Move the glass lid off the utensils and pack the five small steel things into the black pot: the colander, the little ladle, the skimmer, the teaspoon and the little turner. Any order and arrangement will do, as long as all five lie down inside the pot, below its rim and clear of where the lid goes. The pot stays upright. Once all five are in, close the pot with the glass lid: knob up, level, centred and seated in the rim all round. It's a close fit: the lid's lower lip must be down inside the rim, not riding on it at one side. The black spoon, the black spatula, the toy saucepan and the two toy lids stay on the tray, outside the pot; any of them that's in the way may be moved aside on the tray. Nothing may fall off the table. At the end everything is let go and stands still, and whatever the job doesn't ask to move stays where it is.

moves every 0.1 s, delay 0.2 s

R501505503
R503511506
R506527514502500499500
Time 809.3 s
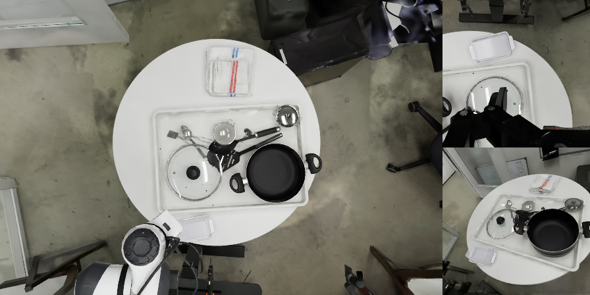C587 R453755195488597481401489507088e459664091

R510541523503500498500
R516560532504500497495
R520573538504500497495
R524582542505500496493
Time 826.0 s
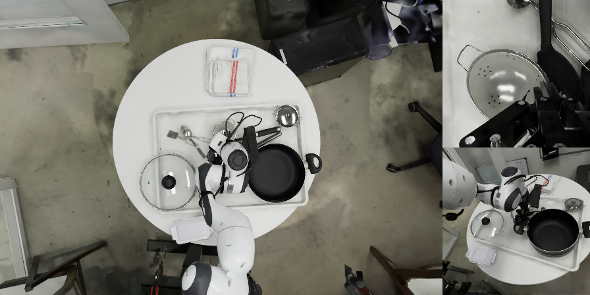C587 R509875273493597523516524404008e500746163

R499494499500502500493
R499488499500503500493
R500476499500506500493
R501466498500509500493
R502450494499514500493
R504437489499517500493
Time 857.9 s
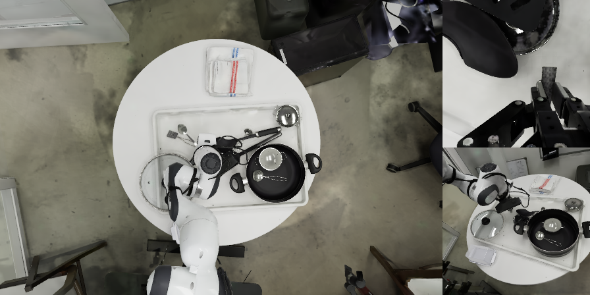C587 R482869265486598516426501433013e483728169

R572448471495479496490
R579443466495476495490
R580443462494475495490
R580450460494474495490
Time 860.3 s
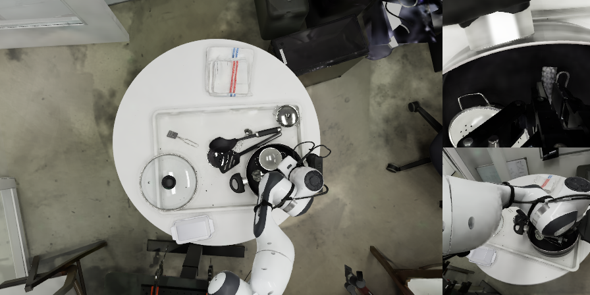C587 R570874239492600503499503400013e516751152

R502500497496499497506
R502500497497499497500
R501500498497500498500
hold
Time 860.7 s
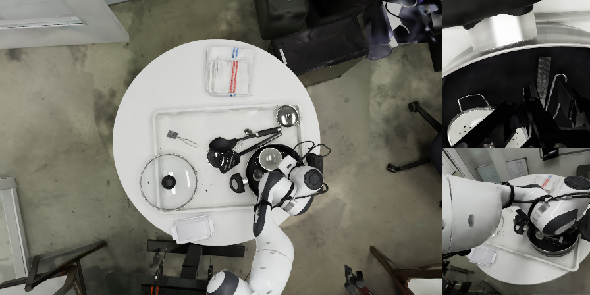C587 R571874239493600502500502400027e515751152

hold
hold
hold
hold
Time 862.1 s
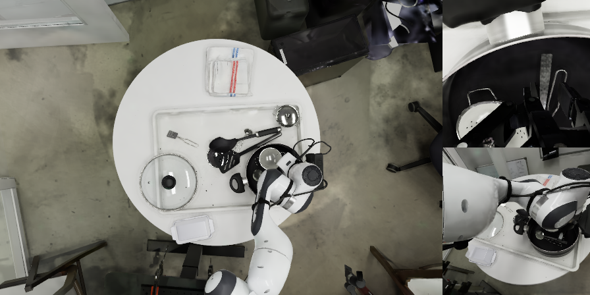C587 R570868241496600500499500400027e514747153

R402457515500509505500
R395476514500510505500
R394489514501511505500
R396498515502512505500
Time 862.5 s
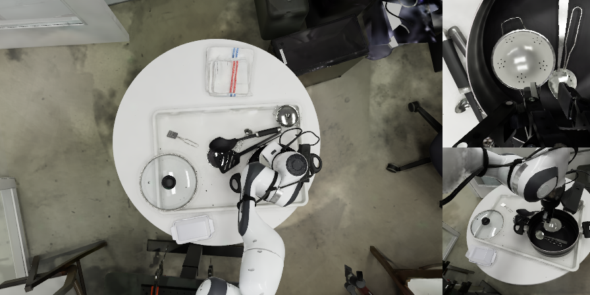C587 R549852251493600500493500400027e508730156

R399502517502513505500
R403509518502513505500
R406514519502513505500
R409522521503513505500
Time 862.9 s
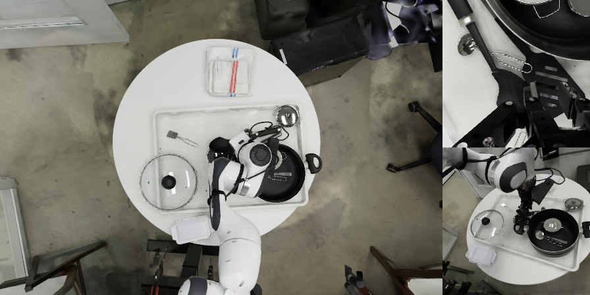C587 R518853259489599501482499402027e499725161

R412530523503513506500
R420535522503512505500
R428536523503511505500
R442530523503510504500
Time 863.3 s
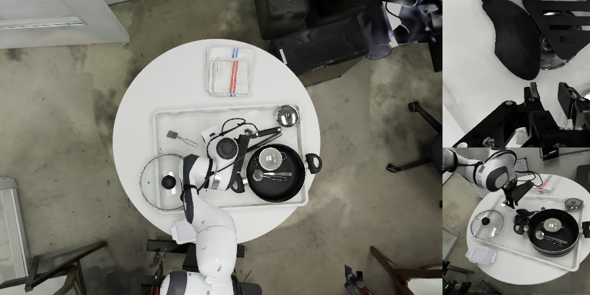C587 R490859265485599503470499404027e489727166

R453525523503509504500
R469517520503507503500
R480511517504505502500
R491506513504504502500
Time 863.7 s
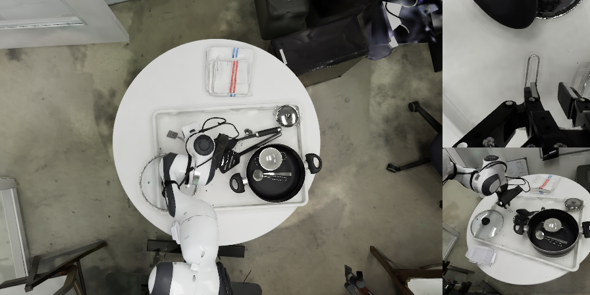C587 R471869269482598504463498407027e481735171

R497502509503503501500
R499500507503502501500
R499499505502502501500
R499499504
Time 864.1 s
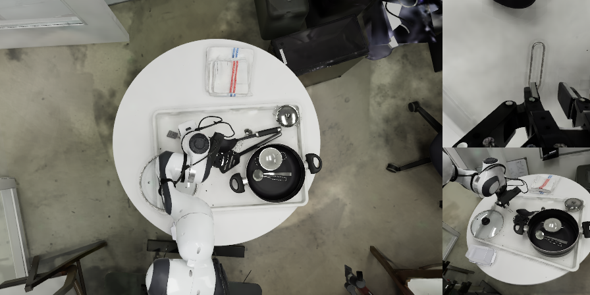C587 R468871272482598506460498408027e479739172

R498499504
R499500503
R499500502
hold
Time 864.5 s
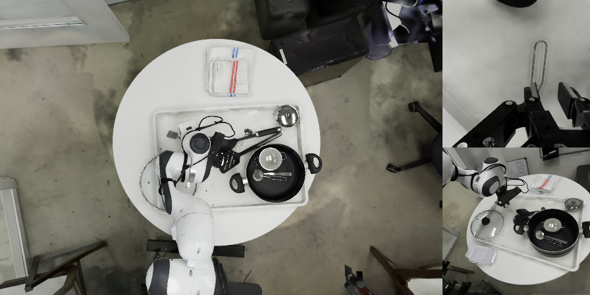C587 R468871273481598507459499409027e479739172

hold
hold
hold
hold
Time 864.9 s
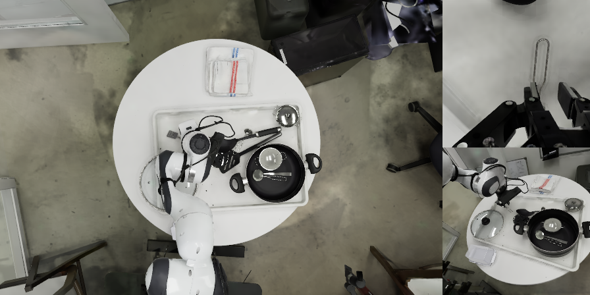C587 R468871273481598508458499409027e479740172

hold
R501505499
R501510500
R501521500
R502529502
R501529503
R501525505
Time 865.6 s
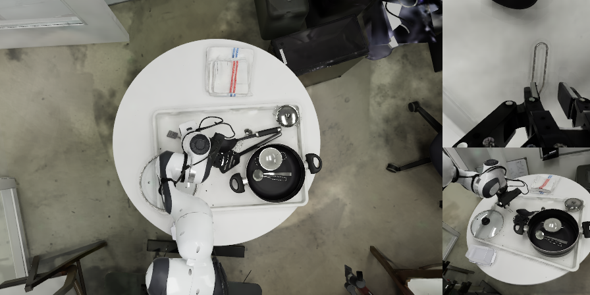C587 R468873272481598507458499409027e479741172

R501517506
R501510506
R501506506
R501504505
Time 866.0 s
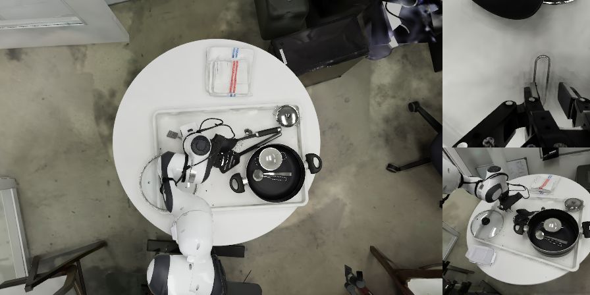C587 R468881272481598507458499409027e478747172

R501505503
R501505503
R501504503
R501503503
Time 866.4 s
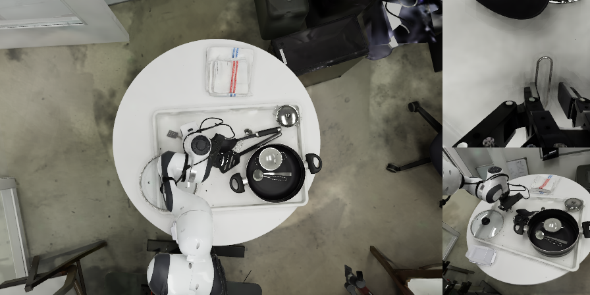C587 R468882273481598508458499409027e478749172

R500503502
R500503501
R500503500
R500503499
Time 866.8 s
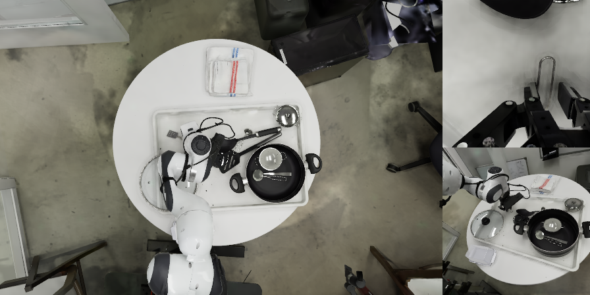C587 R468882273481598508458500409027e478750172

R500503499
R500503498
R500503498
R500503498
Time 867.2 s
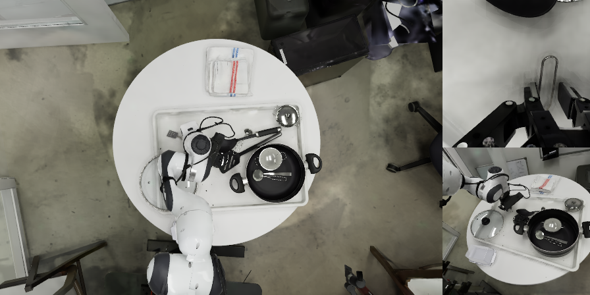C587 R468882274481598509459500409027e478750172

R500503498
R500503498
R500503498
R500503498500500500473
R500503498500500500473
R500503498500500500475
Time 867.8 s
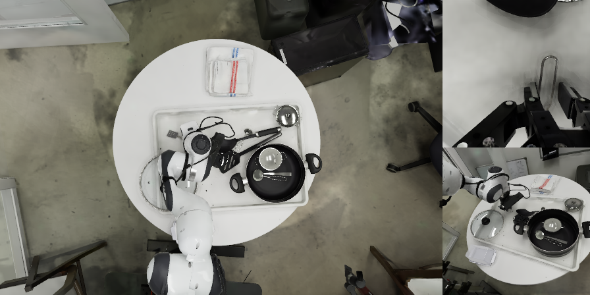C587 R468882274481598508459500409026e478750172

R500500497500500500485
R500500497500500500485
R500500497500500500485
R500497497
R500494497
R500486497
R500478497
R500467497
R500457497
R500457495
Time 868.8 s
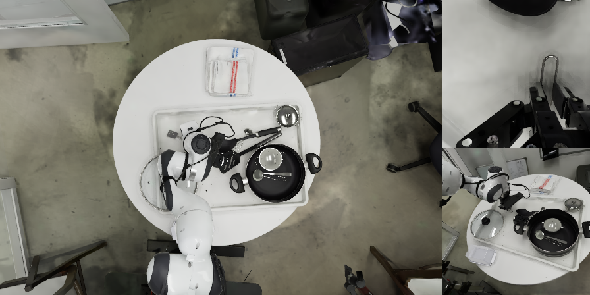C587 R468881274481598508459500409016e478750172

R500461492
R500470488
R500479486
R500484486
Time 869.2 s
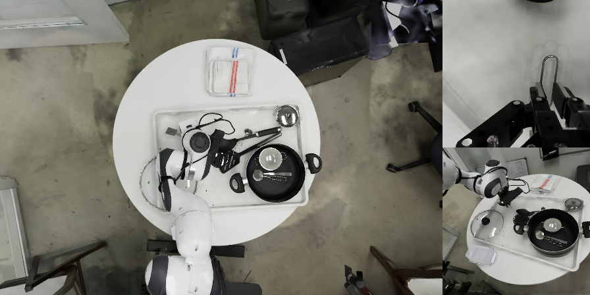C587 R468874276482598510460502408016e478745172

R500485487
R500485489
R501484490
R500485490
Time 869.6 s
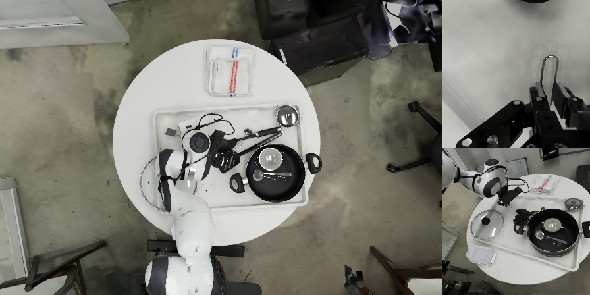C587 R468873275482598509460501408016e478743172

R498490490
R494497488
R492503489
R493507491
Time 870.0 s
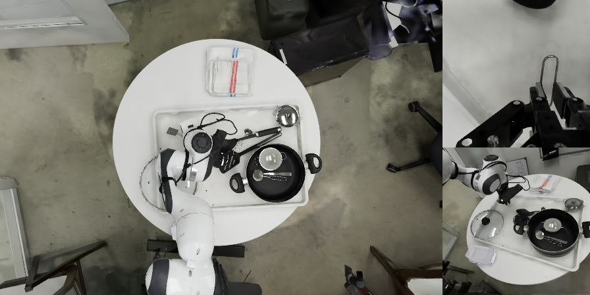C587 R470868275482598510459502409016e479739172

R496507496
R500504501
R502502504
R502501505
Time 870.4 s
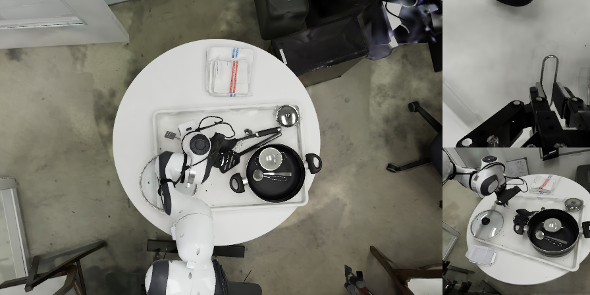C587 R468869272481598507459499409016e479737171

R502501505
R502501505
R501502504
R501502503
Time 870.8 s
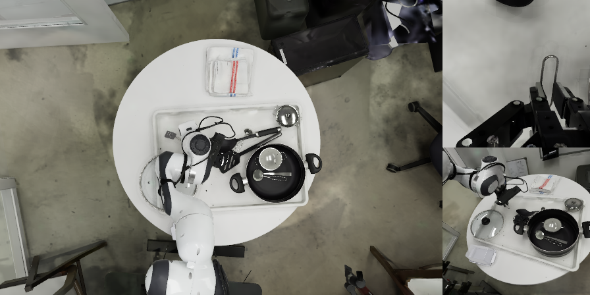C587 R468869272481598508459499409016e479737171

R501502503
R501502503
R500502502
R500503502
R500503501
R499502501
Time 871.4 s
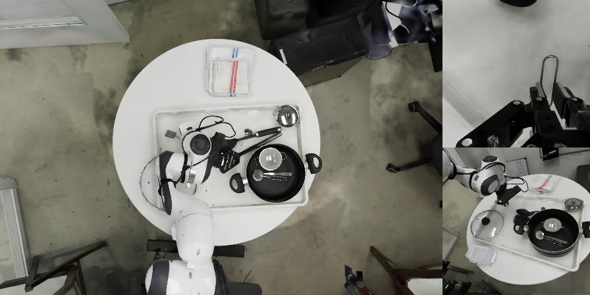C587 R468868273481598508459500409016e479737171

hold
hold
hold
hold
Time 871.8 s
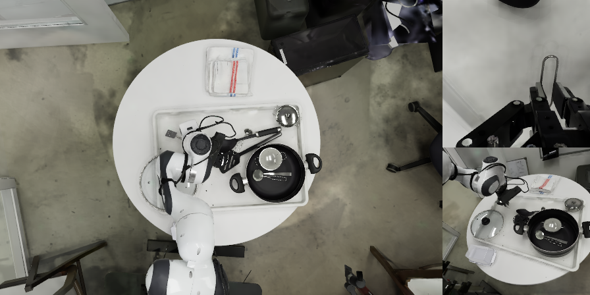C587 R469869273481598508458500409016e479738171

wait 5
R501500498
R507496496
R513493494
R530482487500499500490
R546472480500498500490
R565459469499496500490
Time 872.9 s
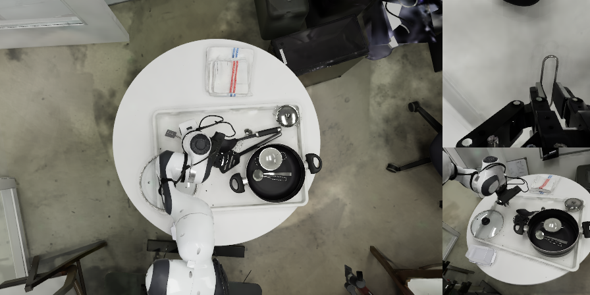C587 R469869273481598509458500409016e480737171

R576449460499495501490
R581444453498494501490
R580444449498494502490
R579451446498493502490
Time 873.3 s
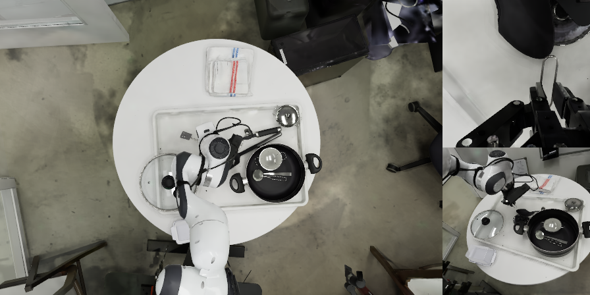C587 R489861270483598510459502409016e488730167

R577459446499493502490
R577472446499493502490
R578481448499493502490
R579489450499493502490
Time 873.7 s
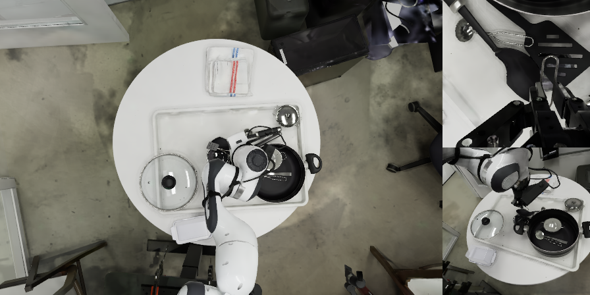C587 R517848258483598508462501408016e501719158

R580494453500494502490
R577505458500494502490
R574517464500494502490
R557540475501494502490
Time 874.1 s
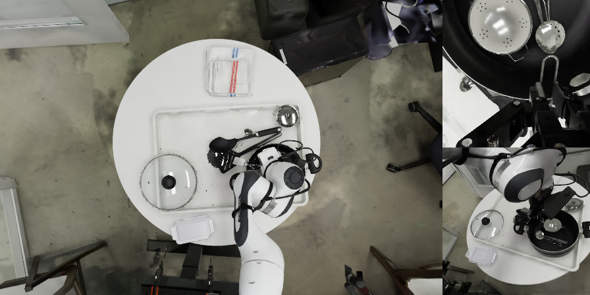C587 R542845244482598506465500406016e511718150

R541559485501495502490
R521569495501496502490
R509570502501497501490
R504556506502497501490
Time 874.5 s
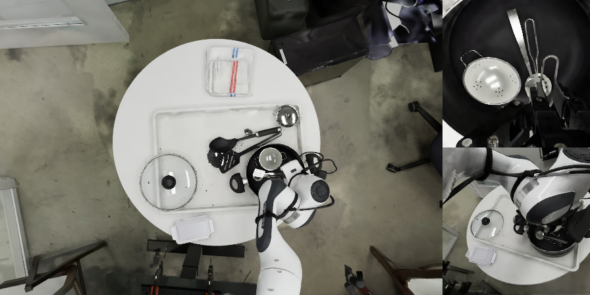C587 R560854234481598505468499405016e518726146

R505543508502498500490
R507527509503498499490
R507517509503498498490
R507509507502498498490
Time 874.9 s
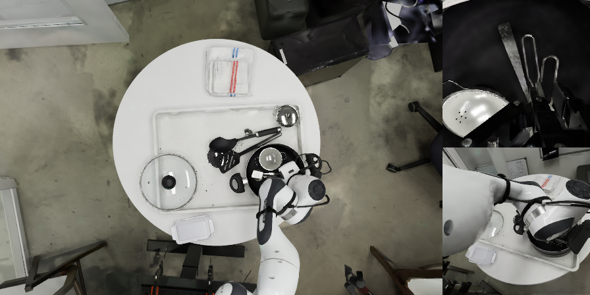C587 R560871233478598504468497405016e519740148

R506504506502497498490
R505503504502497498514
R504502503502498499512
R503502502501498499512
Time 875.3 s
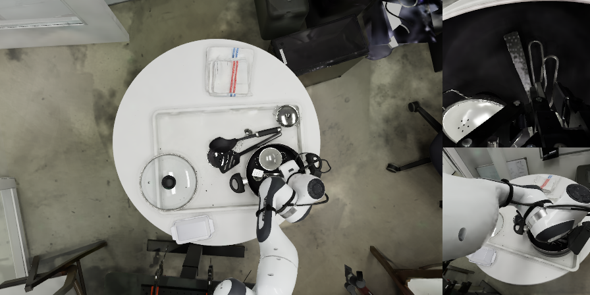C587 R561874234479598505468498405016e519744149

R503503501
R502503501
R501502502
R501501502
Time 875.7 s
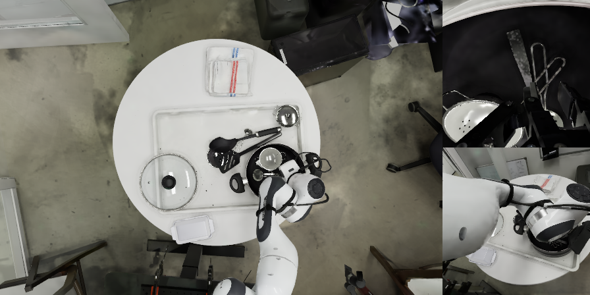C587 R562874234480598505470499405028e519744149

hold
hold
hold
hold
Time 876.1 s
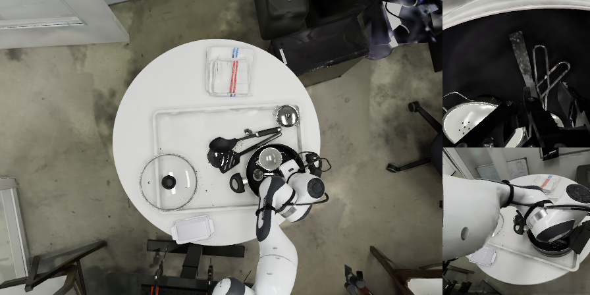C587 R562875234480598505471499404028e518745149

hold
R497493501
R496487502
R492467506
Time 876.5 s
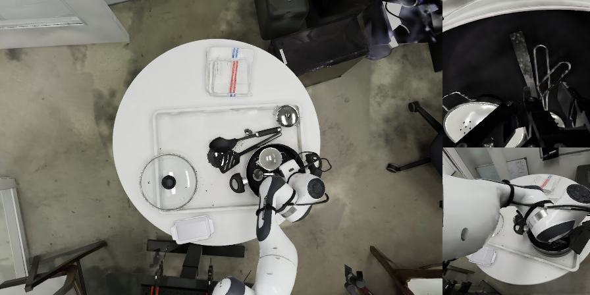C587 R562874235480598506470499405028e518745149

R488448509
R476432517500503501500
R464423521499506501500
R459435518498521502500
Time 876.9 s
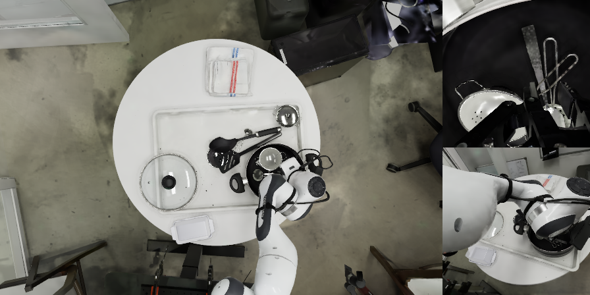C587 R562868239481598508471502404028e517741150

R459451513498535501500
R461469509498546501500
R465482506498552500500
R465489506498554500500
